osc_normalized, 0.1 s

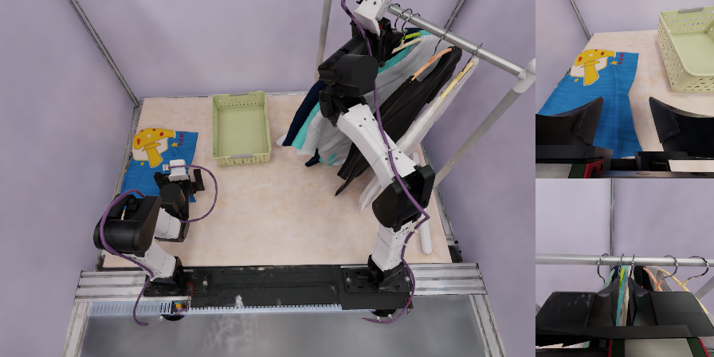R 445 -278 507, 58 -78 23, -81 -58 11, 18. L 355 314 60, 98 14 -16, 13 -99 -9, 91. Camera -145 0 937, 47 2 -88, -2 -100 -3

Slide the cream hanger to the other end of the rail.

[0.002, 0.002, -0.003, -0.002, 0.004, 0.004, 0.60, 0.000, 0.000, 0.000, 0.000, 0.000, 0.000, -0.99]
